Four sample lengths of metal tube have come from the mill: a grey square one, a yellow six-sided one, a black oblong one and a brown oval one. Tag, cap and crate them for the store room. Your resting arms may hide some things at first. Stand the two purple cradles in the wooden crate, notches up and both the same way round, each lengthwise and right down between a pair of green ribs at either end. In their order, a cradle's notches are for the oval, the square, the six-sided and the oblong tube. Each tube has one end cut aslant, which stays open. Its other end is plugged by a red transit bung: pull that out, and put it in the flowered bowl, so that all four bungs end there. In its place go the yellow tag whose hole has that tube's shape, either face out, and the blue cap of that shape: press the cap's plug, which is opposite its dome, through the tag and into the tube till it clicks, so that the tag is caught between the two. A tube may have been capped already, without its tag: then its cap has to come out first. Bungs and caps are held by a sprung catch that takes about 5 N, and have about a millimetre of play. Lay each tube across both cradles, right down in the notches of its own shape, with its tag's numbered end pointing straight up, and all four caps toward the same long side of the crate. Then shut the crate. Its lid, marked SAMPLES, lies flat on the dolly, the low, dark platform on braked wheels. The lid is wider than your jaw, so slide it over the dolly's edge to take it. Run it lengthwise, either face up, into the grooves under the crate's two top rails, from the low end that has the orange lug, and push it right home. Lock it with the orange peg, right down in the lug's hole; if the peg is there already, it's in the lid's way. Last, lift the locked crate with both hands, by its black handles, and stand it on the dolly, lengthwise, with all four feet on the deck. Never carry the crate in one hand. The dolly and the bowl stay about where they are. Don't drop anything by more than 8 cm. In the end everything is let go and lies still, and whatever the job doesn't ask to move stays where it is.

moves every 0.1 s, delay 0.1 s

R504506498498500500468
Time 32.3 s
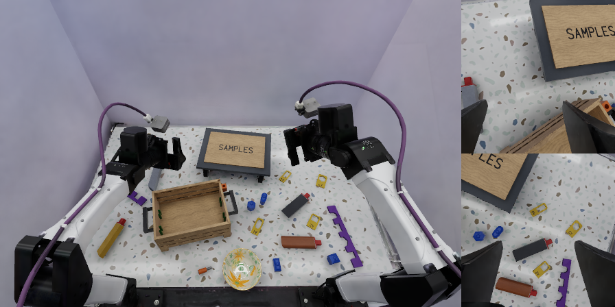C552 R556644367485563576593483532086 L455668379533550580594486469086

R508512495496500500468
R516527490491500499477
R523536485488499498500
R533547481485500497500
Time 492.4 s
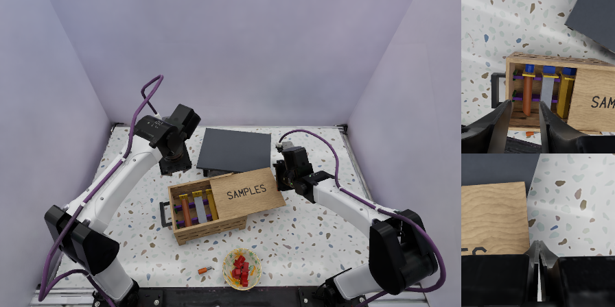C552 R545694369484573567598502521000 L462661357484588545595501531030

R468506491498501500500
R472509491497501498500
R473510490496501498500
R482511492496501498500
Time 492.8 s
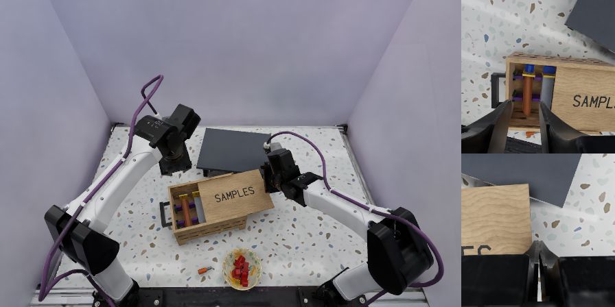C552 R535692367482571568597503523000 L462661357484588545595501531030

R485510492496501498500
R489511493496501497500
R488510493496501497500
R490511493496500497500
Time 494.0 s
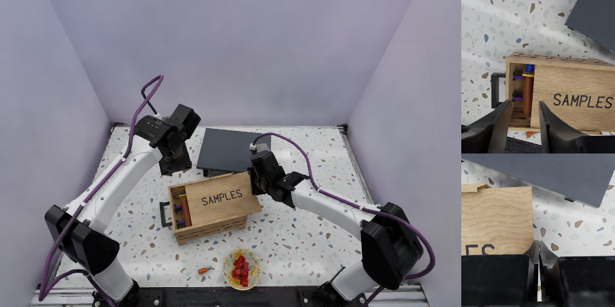C552 R524691364481571568597504524000 L462661357484588545595501531030

R499512496496500497500
R500512496496500497500
R500512496496500497500
R500511496497500497500
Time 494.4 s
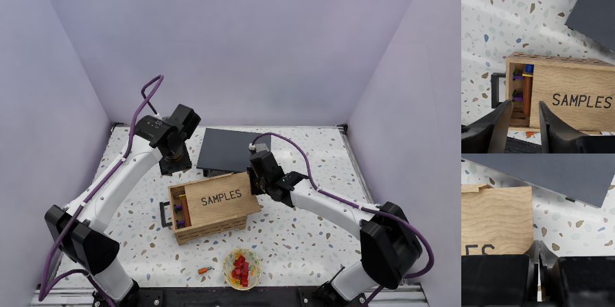C552 R524691364481571568597503524000 L462661357484588545595501531030

R500508497498500498500
R500504498
hold
hold
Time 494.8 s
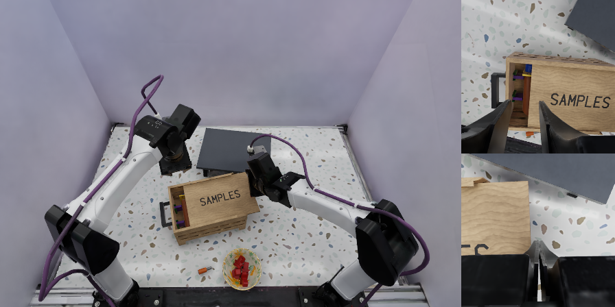C552 R524693363482573566597502524000 L462661357484588545595501531030

hold
R500500499
hold
R499499498500500499500
R498499498
R496498497
R494497497501501499500
R492496498
R490496499
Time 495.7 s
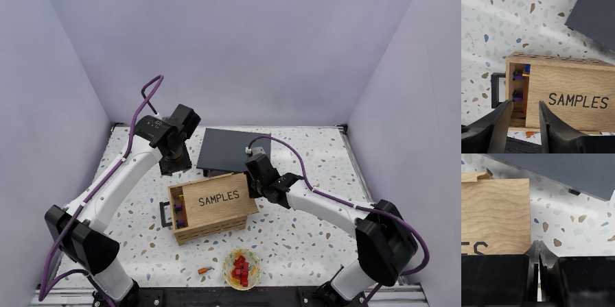C552 R523693362483573566597501524000 L462661357484588545595501531030

R493496501
R493497501
R493497501
R493497501
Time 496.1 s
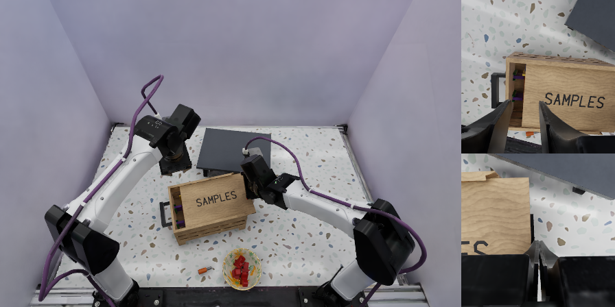C552 R521693361485573566597499523000 L462661357484588545595501531030

R491497501
R489497500500499503500
R488497500500498503500
R488496500500498503500
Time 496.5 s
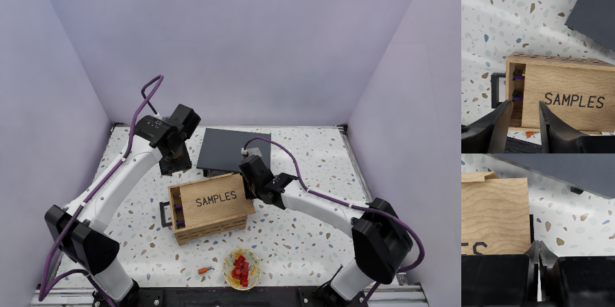C552 R521693361487573567598497522000 L462661357484588545595501531030

R488496500500498504500
R488496500500498504500
R488496500500498504500
R488496500500498504500
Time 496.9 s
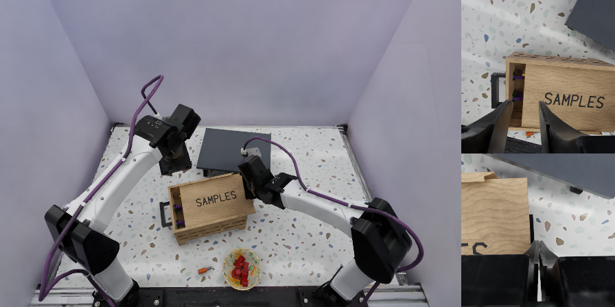C552 R521693361488573567598497522000 L462661357484588545595501531030

R488496500500498504500
R488496500500498505500
R489496500501498505500
R489496500501498505500
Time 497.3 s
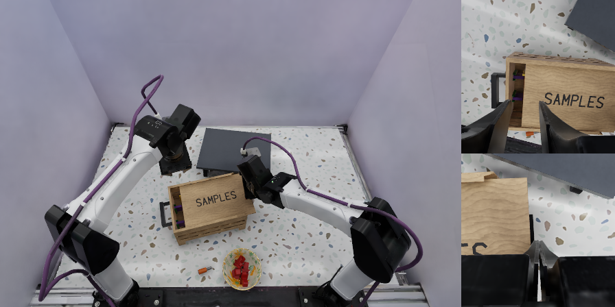C552 R521693361488574567598496522000 L462661357484588545595501531030

R490496501501497505500
R492495501500497505500
R493494502500497506500
R494492502500497506500
R493492502500497506500
R492492501500497506500
R491492500501497505500
R490493500501498505500
R489493499501498505500
R488493499500498505500
R488493499501498505500
R488493499501498505500
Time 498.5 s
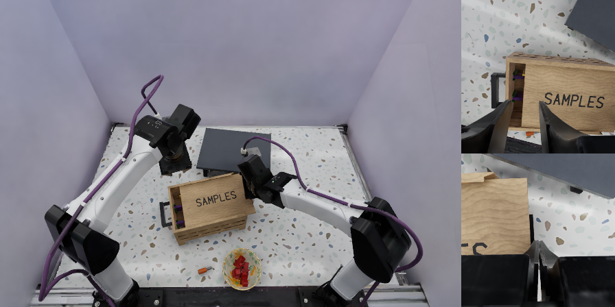C552 R521693361488574566598497522000 L462661357484588545595501531030

R489494499501497504500
R498496502
R507498505
R509498506501502498500
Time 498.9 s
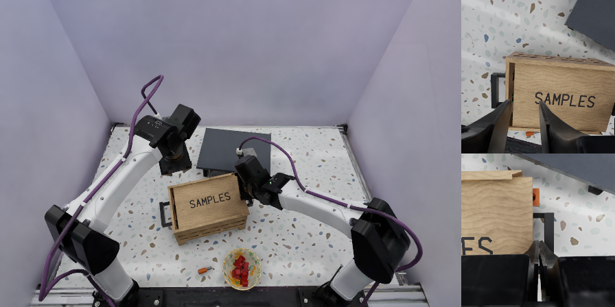C552 R515692359480573565596503526000 L462661357484588545595501531030

R509498505
R507498504
R506499503
R505500501
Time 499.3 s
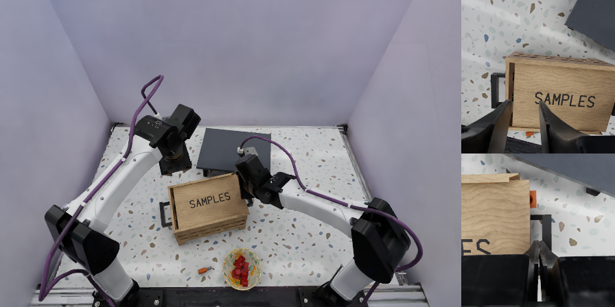C552 R516692360481573565597503525000 L462661357484588545595501531030

R504500501
R504500501
R503500500
R503500500
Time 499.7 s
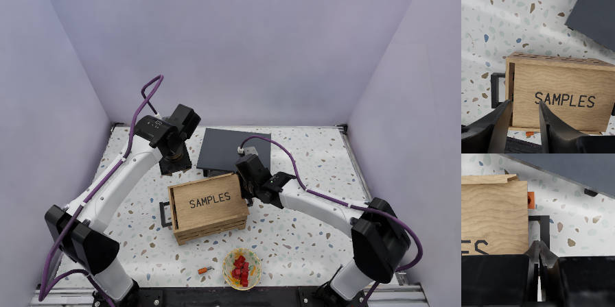C552 R516692361481573566597502525000 L462661357484588545595501531030

hold
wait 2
R500500499
R499500499
R497500498
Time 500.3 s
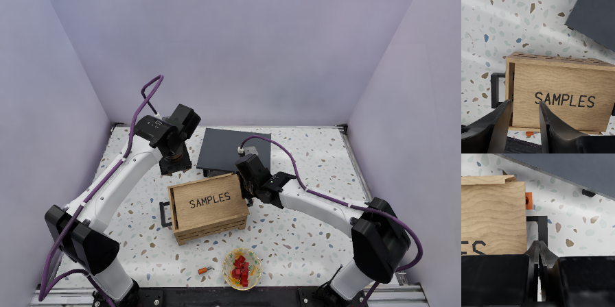C552 R517692361482573566597501525000 L462661357484588545595501531030

R496500499500501500500
R493501498
R492502498
R489504496
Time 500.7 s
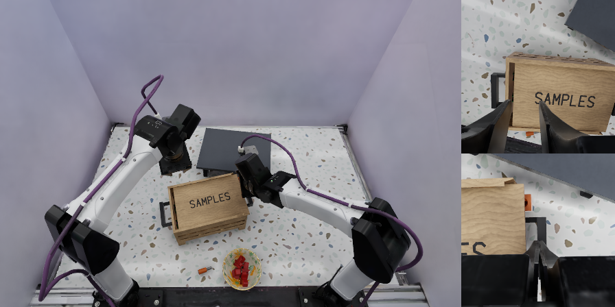C552 R517690361483572567597501524000 L462661357484588545595501531030

R487506495
R489507495
R490507496
R491506496
